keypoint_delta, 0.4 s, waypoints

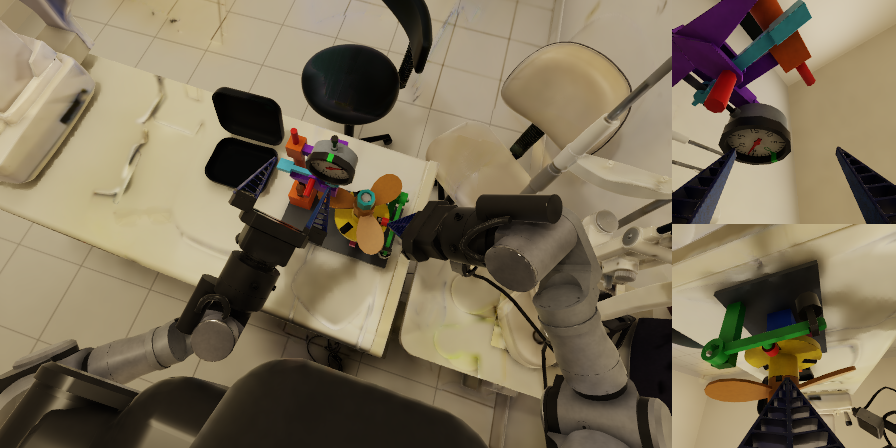R 111 641 221, -46 82 33, -59 0 -81, 0. L -58 502 257, 45 -29 85, -80 -55 23, 103. Camera 786, 0 94 33, 100 0 0

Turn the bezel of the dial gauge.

R500500500500500500500500500 L548522489446517508491411490
